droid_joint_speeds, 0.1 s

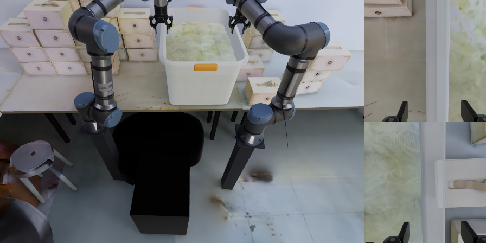R joints -65 -97 -77 -96 90 18, 548 -367 356, 0 0 -100, 11 -99 0, 68. L joints 246 -105 -68 -97 90 329, 492 112 356, 0 0 -100, 12 -99 0, 69. Camera -777 -98 1057, 63 3 -78, 8 -100 2

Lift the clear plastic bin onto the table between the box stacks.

[0.00, -0.03, 0.19, -0.17, 0.00, 0.00, 0.00, 0.00, -0.02, 0.17, -0.14, 0.00, 0.00, 0.00]
